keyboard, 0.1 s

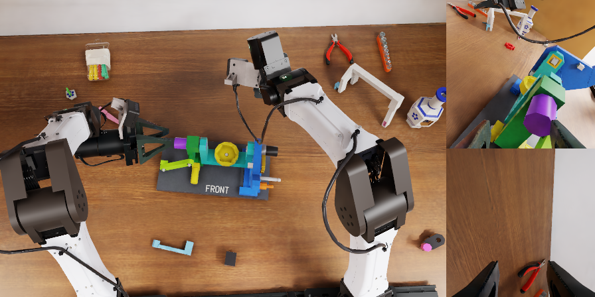R 115 771 508, 6 73 68, 4 -69 73, 37. L -126 779 331, 98 14 16, 21 -49 -84, 45. Camera 906, 1 93 36, 100 -1 0

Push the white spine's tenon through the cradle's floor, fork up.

R> d8 f2 w1 i1 e1 l1
